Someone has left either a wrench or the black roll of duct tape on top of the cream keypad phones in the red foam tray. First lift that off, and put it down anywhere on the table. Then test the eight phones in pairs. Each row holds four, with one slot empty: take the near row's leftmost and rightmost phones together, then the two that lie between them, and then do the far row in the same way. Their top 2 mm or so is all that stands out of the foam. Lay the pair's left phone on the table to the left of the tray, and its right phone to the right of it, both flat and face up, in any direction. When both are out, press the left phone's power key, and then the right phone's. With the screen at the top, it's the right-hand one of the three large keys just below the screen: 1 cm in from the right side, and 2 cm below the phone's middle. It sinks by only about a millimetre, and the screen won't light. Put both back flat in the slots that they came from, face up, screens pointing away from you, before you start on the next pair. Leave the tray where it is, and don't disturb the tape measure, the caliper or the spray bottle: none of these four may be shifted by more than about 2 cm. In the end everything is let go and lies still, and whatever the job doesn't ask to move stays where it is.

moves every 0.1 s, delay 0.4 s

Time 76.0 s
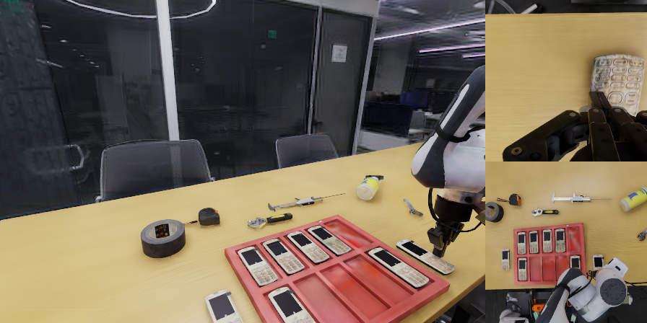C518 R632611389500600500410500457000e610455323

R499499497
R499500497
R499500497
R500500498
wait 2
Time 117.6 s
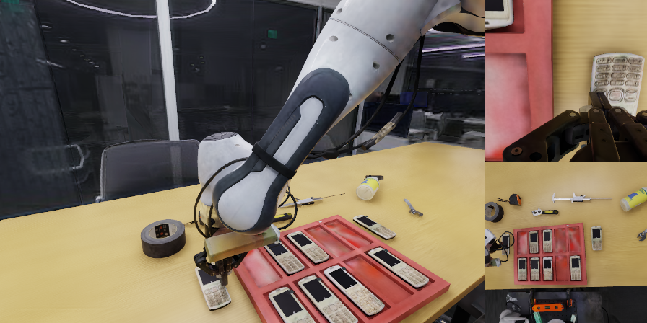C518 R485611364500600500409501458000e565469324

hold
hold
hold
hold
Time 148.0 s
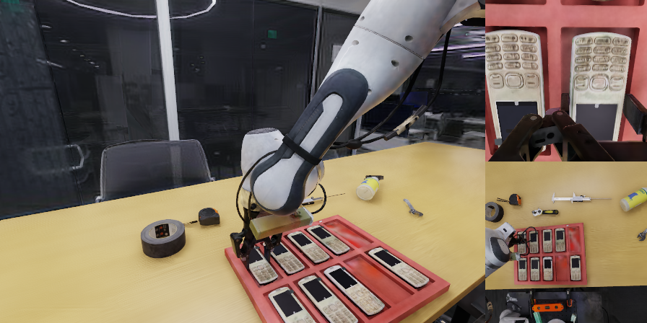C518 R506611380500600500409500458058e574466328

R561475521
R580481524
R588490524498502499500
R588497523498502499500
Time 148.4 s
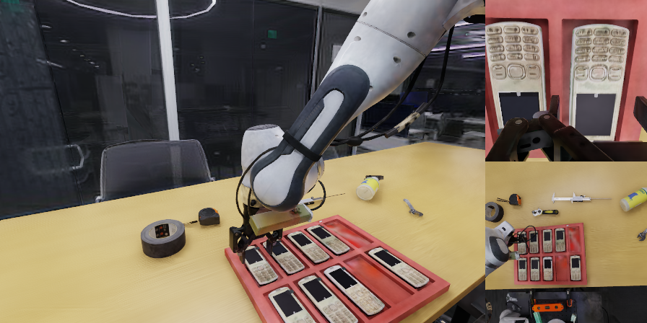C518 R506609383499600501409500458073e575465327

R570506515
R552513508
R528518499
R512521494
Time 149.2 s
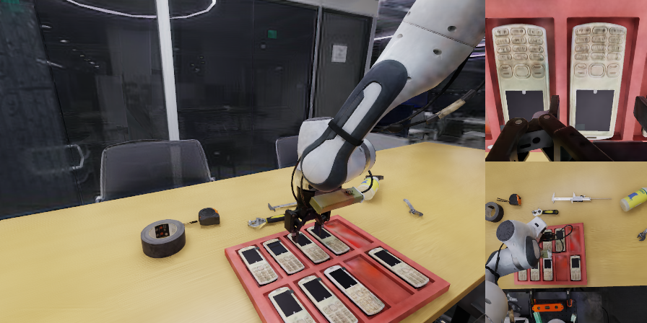C518 R543608400502600501409502459073e588461329

R500501496
R500501496
R500501496
R500501496
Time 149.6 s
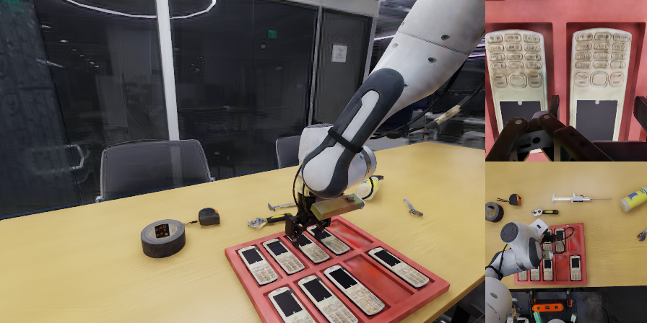C518 R543612399501600501409501459073e588463331

R500500497
R500500498
hold
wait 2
R500499499499500500468
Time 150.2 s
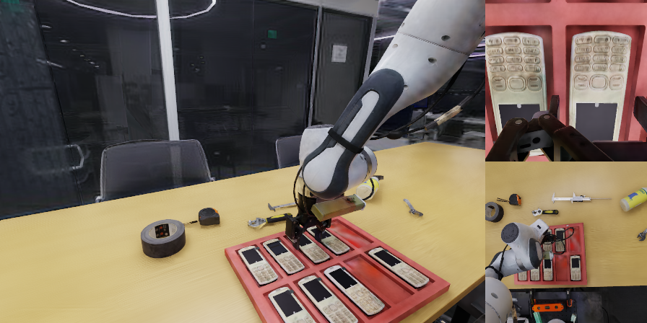C518 R543612398501600500409501459073e588463331

R500499499499500500468
R501496500500500500470
R501494500500500500479
R502487498499500500487
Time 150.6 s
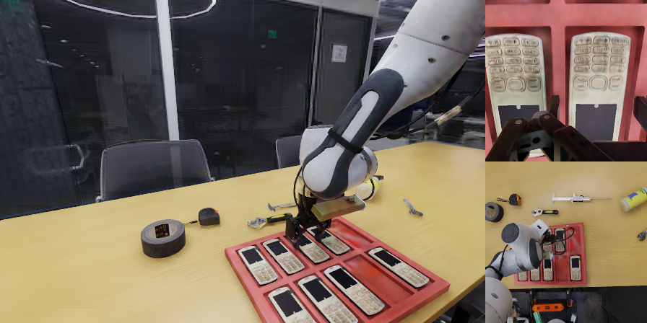C518 R543612398500600500409500459072e588463331

R502481498499500500487
R510473502500500499487
R518467504
R539469513
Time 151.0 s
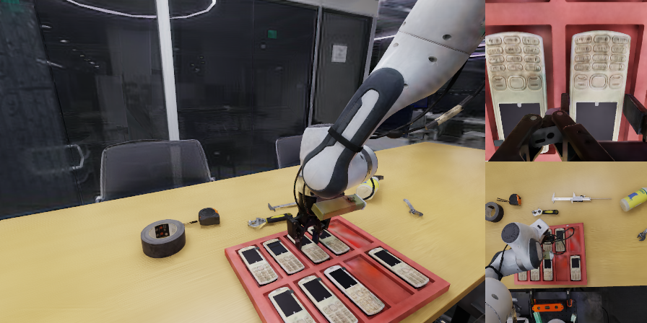C518 R543611398500600500409500459055e588462330

R557474520
R574482526
R583489530498499499490
R585494531
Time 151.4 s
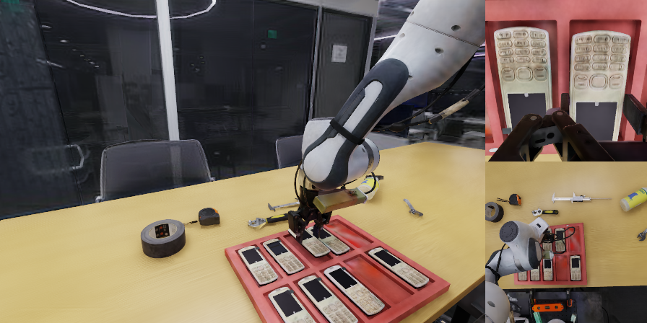C518 R545606400499600501409499459055e590460328

R583495532
R579495534
R577496537
R572503538
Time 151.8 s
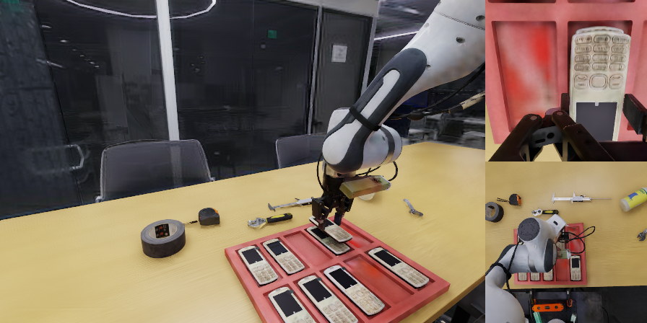C518 R566602409499600501409499459055e597458327

R569511538498499499490
R551523531
R535531524
R516533516
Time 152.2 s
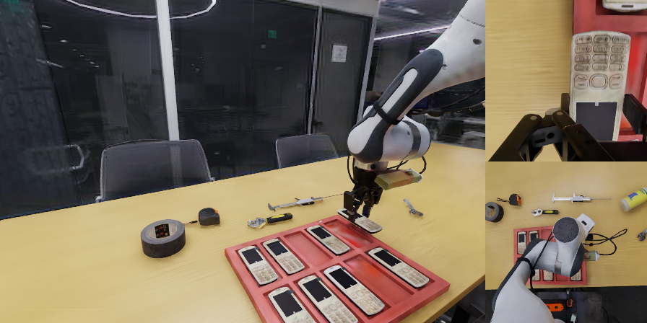C518 R591600418499600501409500459055e604459329

R505530513
R501523511
R501517511
R501510510
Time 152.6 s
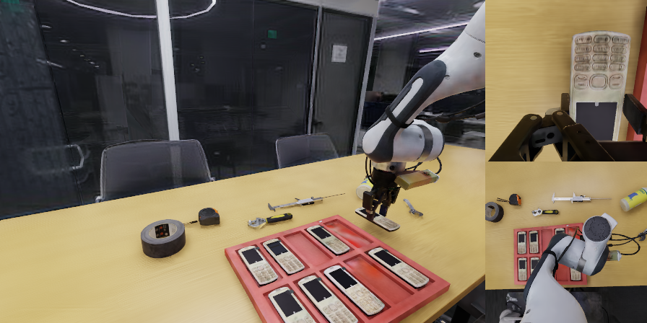C518 R608606425500600500409500458055e609463335

R501505510
R501502509
R501501509
R501501509
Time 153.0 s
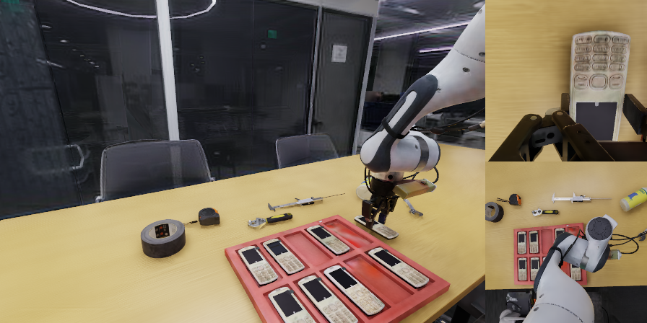C518 R608613425499600499409499458055e610467340

R501501507
R501502505
R502502502
hold
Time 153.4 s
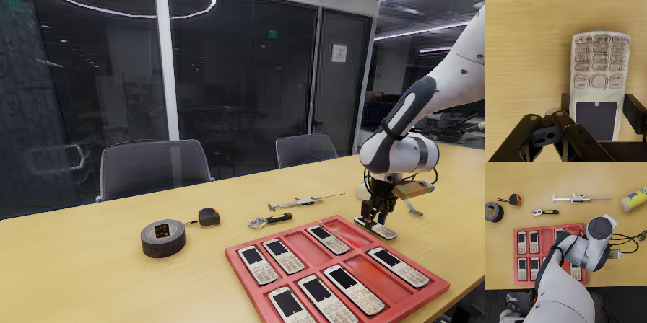C518 R608613426499600499409499458055e610468341

hold
R501499498
R500498498
R500498498
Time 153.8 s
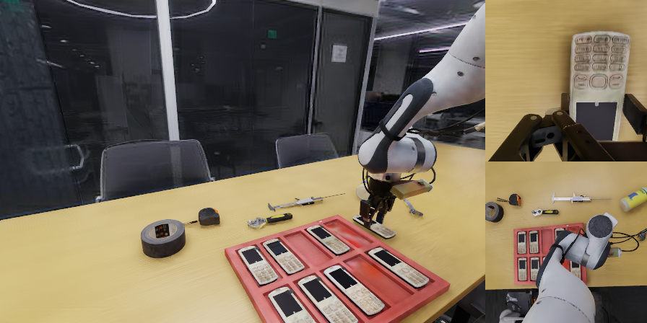C518 R608614428500600500409500458055e609469342

R500498498
R500498498
R500498498
R500498498
R500498498500500500518
R501498498500500500518
R500490498500500500518
R500481498500500500512
R487472492
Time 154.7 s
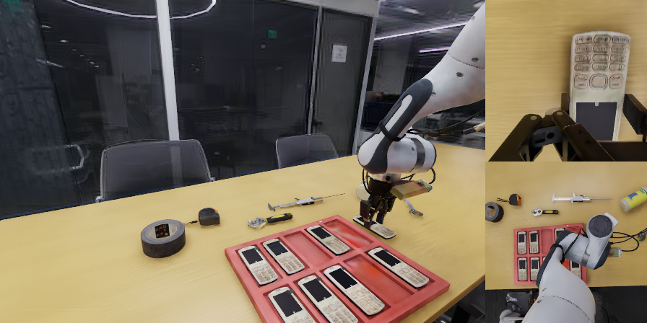C518 R608614428500600500409500458055e609469342

R474466486
R451471473
R432478463
R421487455
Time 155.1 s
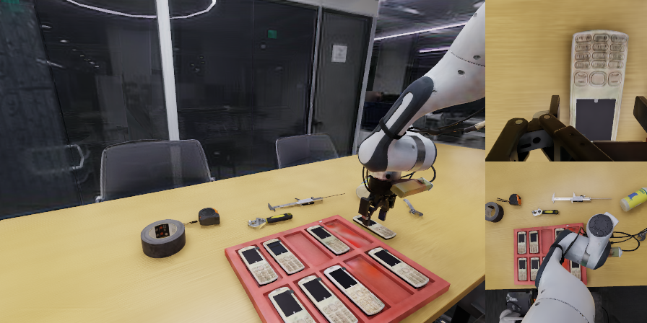C518 R608612428500600500409500458073e609467341

R419494452
R421497453
R424499455501501500500
R425500458
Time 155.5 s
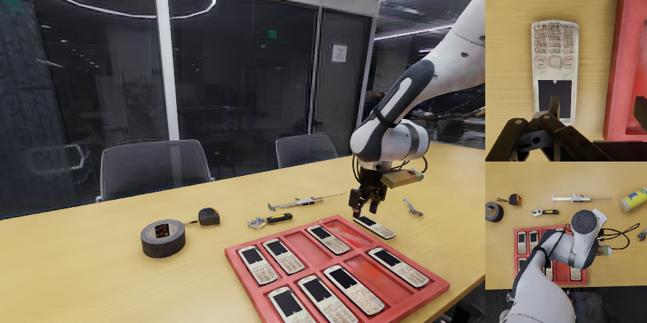C518 R594604424500600500410499457073e605462334

R425500460
R424500461
R423500461
R425503463
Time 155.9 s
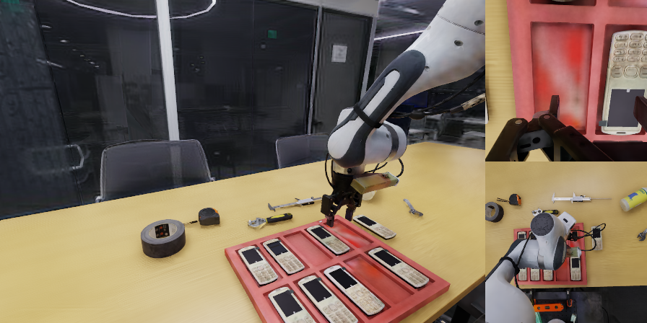C518 R568602410500600498410499456073e597459328

R428506465
R443515474
R455523483
R473530494
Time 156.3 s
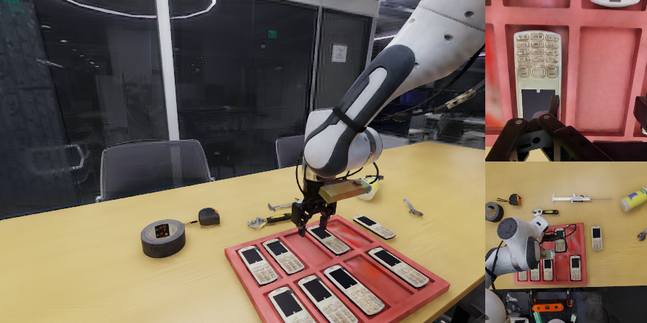C518 R544602398500600498410499456073e591458325

R484533502
R492527506
R494519507
R494511507
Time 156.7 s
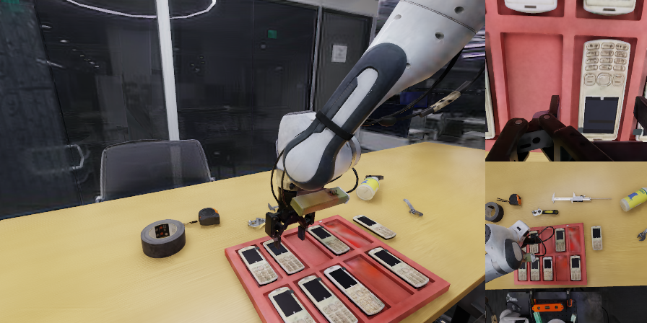C518 R527604387501600499410500456073e585459324

R494507506
R494506505
R495506504
R496506503
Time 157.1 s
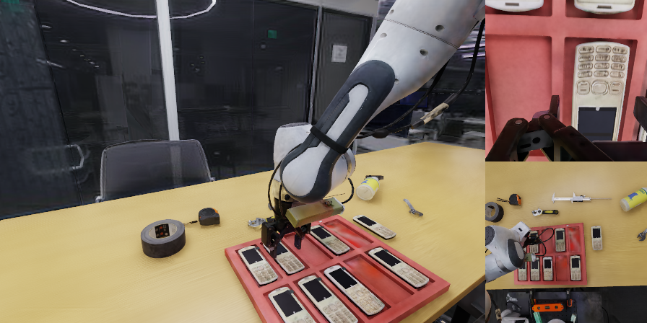C518 R526610387501600498410500456073e582462327

R497505502
R498503502
R499501501
hold
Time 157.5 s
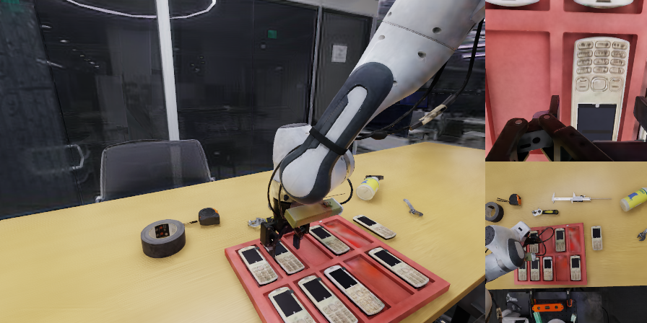C518 R525610388500600499410500457073e582463328

hold
hold
hold
R501500500
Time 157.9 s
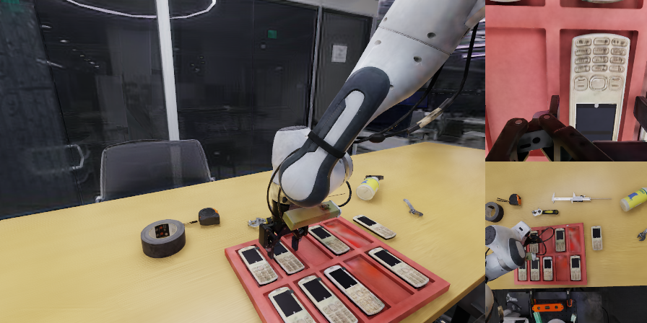C518 R524611388500600500410500457073e581463329

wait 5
R501501499
R500501499
hold
R500502499
hold
hold
hold
R500501499500499500468
R500500499500499500468
R500497499500500500470
R500494499500500500479
R500488499500500500487
R500481499500500500487
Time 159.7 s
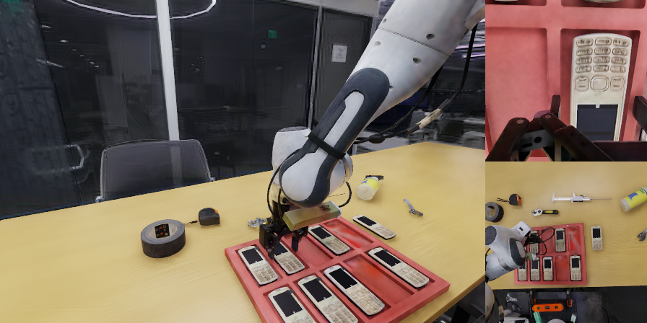C518 R524612388500600500410500457067e581464329

R490472494500500500487
R481465489
R459467477
R440471467
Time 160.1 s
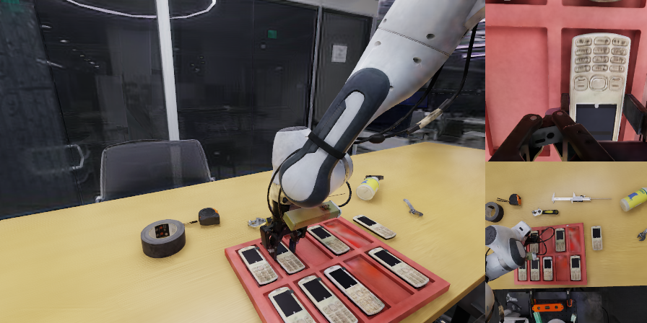C518 R524612389500600500410500457055e581463329

R425480460
R417487457498502498490
R417498459498502498490
R419507464498502498490
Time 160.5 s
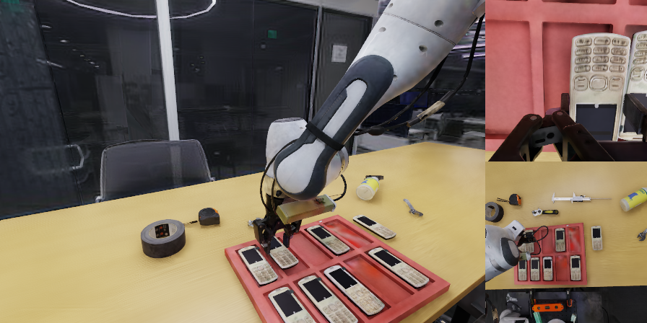C518 R517605386499600501410499456055e581462326

R436520475499501497490
R453530485499501497490
R473532496499501497490
R487530504
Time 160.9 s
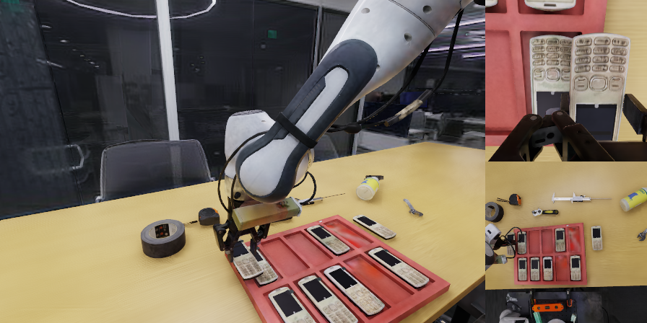C518 R493601372498600501410498457055e573463323

R493523508
R495516507
R494507505
R494501503
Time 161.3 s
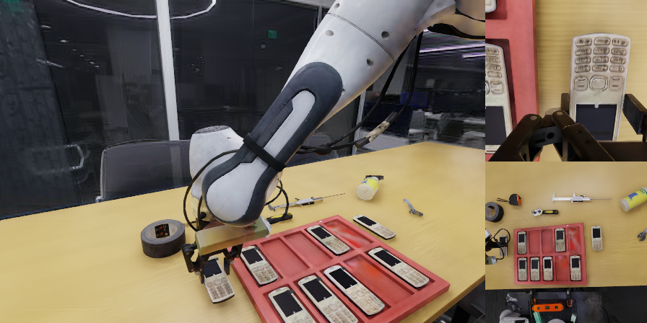C518 R479609365499600499410499457055e564470325

R494498503
R495498503
R495499503
R495498503
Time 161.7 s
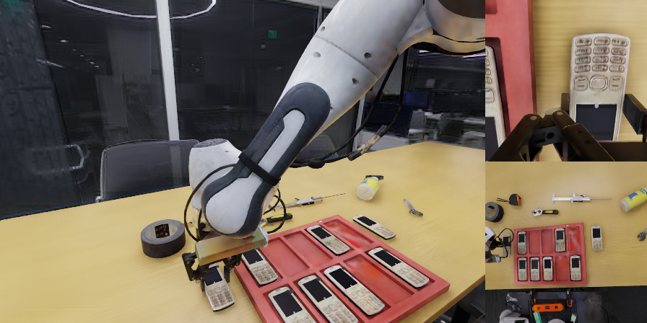C518 R479615366500600499409500458055e562474328

R496499502
R498499501
hold
hold
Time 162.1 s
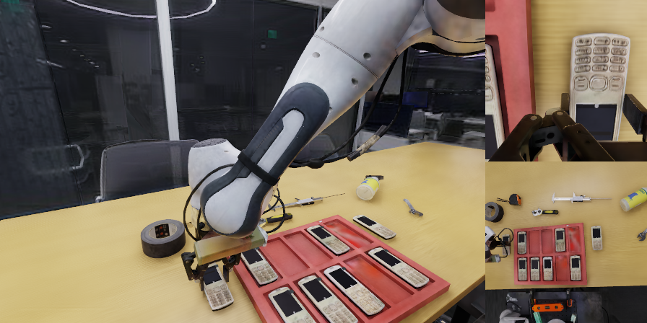C518 R479615366500600499409500458055e561474327

hold
R502499499
hold
hold
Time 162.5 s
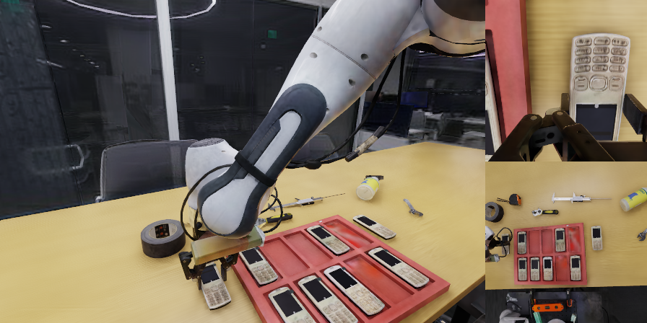C518 R477614367500600500409500458055e561475327

hold
hold
R500499499500500500514
R500499499500500500512
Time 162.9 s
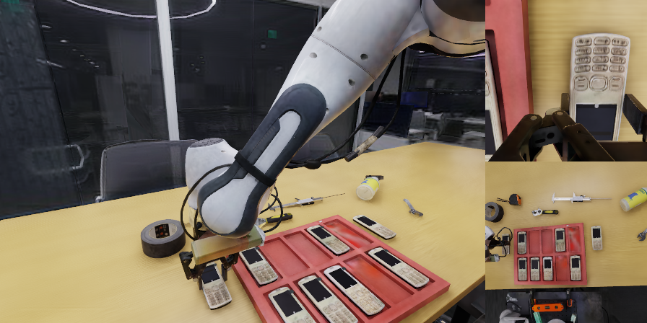C518 R478614367500600500409500458055e561475327

R500494499500500500512
R500489499500500500506
R507486497
R513483494
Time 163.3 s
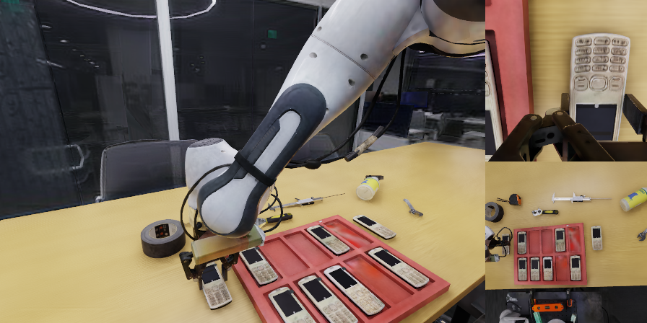C518 R478614367501600500409500458058e561475327

R520486491499500500460
R526490488499499500460
R526496488499499501460
R522500490499499501460
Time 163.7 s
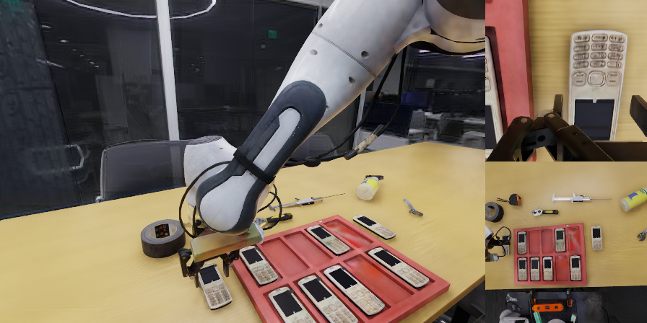C518 R477613367501600500409501458067e561474327

R515500492499499502460
R510499494499499502461
R507498496499499503470
R505497497500499503479
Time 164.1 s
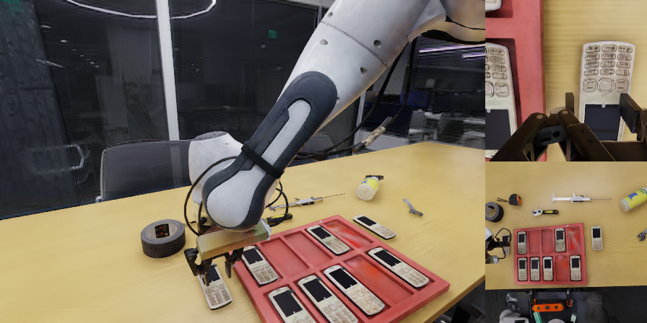C518 R482611366502600500409502458043e563471325

R505497497500499503488
R504497496500499503500
R505497496
R504498497
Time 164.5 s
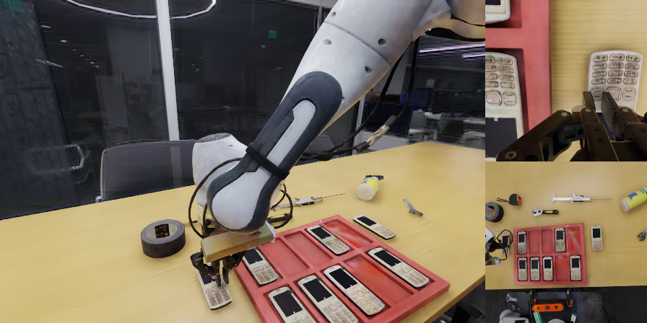C518 R484612365503600500409503458008e564470325

R502498498
hold
hold
R498501500
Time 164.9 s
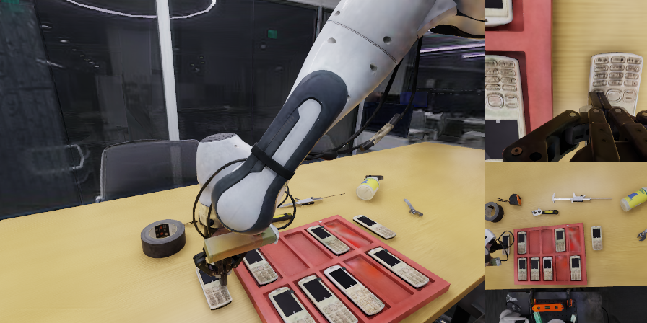C518 R485611364501600500409501458000e565469324

R498501500
R498502501
R498502501
R498502501
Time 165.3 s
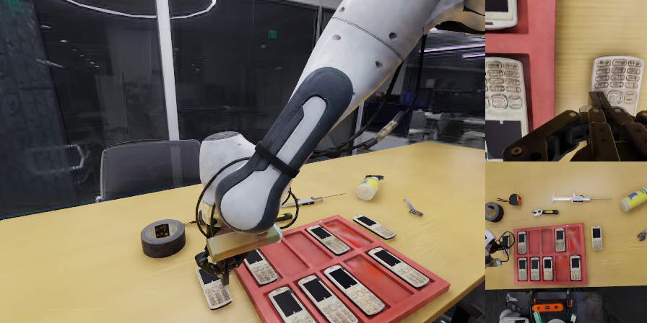C518 R486610364500600500410500457000e566469324

R498502501
R499502501
R496504502
R493507504
R493509504
R493511504
R494512503
R495511503
R496511504
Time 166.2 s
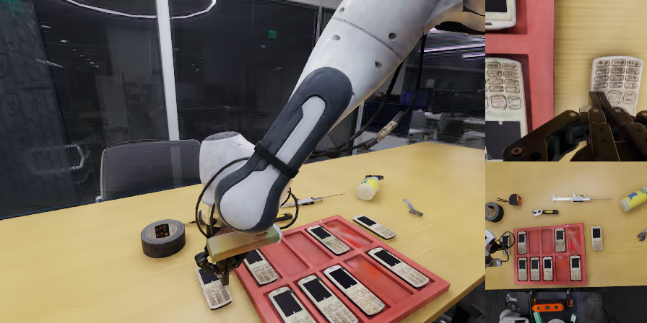C518 R485611364500600500410500457000e566469324

R496511504
R496510504
R497509504
R497509504
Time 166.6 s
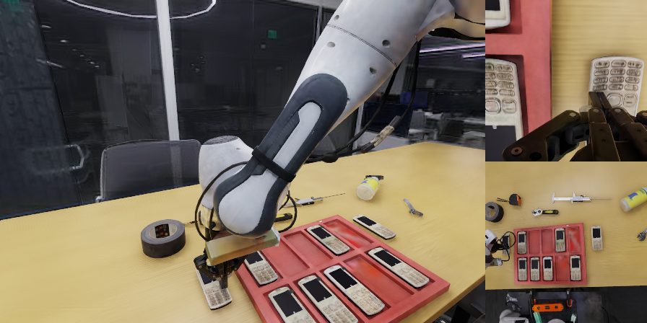C518 R485613364500600499410500457000e565470325

R497509504
R497509504
R498509503
R499509502
R499509502
R499509502
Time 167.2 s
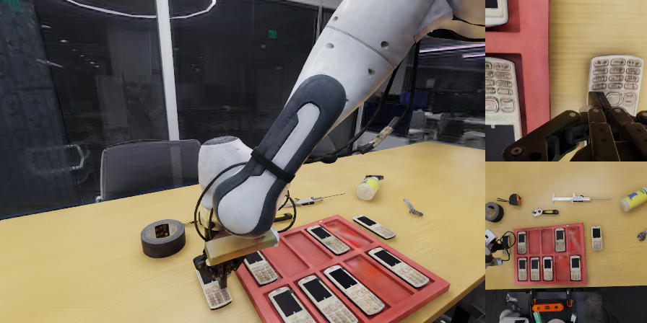C518 R484613364500600499410499457000e564470325

R499509502
R499509502
R499509502
R499509502
R500509502
R500509502
R500500502
R500491502
R514479508
R529468514
R556467524
R580468530
R596475531
R601481530
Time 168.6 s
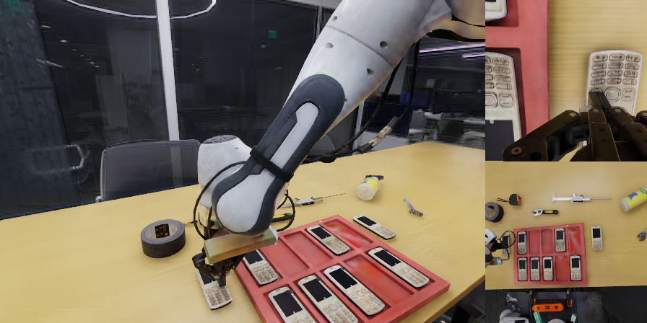C518 R484612366499600500410499457000e565470325

R600486528
R597488527
R594489526
R592489526
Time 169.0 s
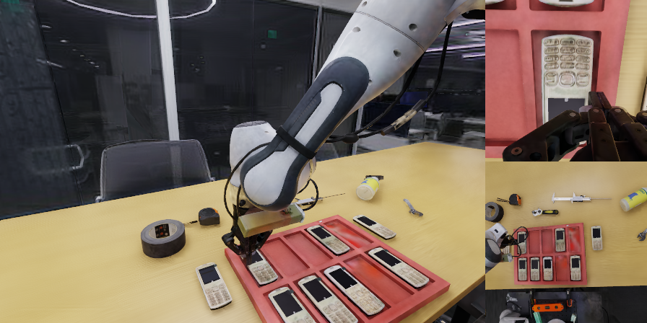C518 R503607378500600500410500457000e575464326

R591489527
R590489527
R589490528
R588490528
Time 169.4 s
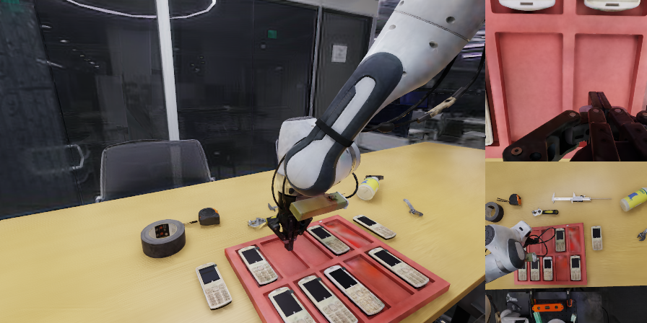C518 R531606390500600499409500458000e586460326

R587491528
R585491529
R584491532
R583492534
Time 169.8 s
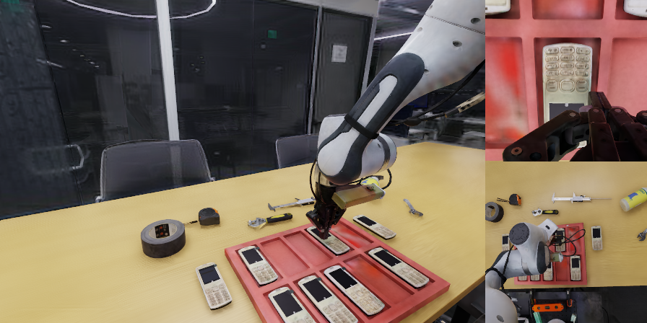C518 R559606402500600500409500458000e595458327

R580495535
R578499535
R563508529
R549516524497499501500
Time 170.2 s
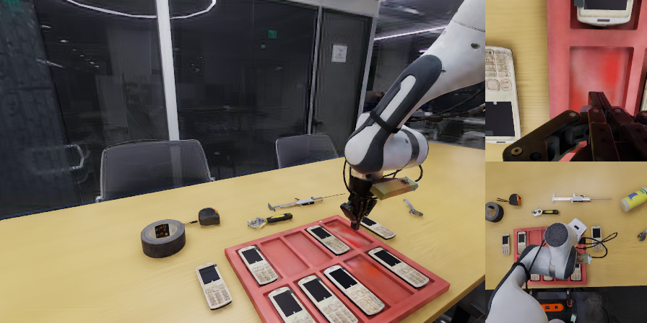C518 R587604412500600501409501458000e602459329

R526522514497499501500
R510524508497499501500
R500516504
R497507503
